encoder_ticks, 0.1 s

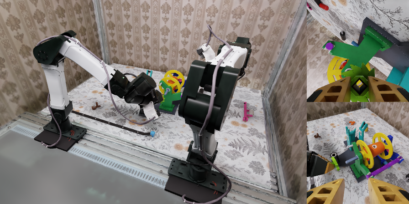R joints -10 65 62 -55 -59 -54, 266 -204 274, 42 79 -45, 89 -46 1, 27. L joints -74 98 56 -2 -42 100, 233 -64 128, 79 -31 -52, -12 77 -63, 19. Camera -405 -304 598, 76 31 -58, 38 -92 0
1936,2790,2757,1427,1378,1431,27,1207,3162,2684,2024,1569,3182,19

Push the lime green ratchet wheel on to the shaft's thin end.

1936,2790,2757,1427,1378,1431,28,1206,3175,2683,2112,1586,3235,0
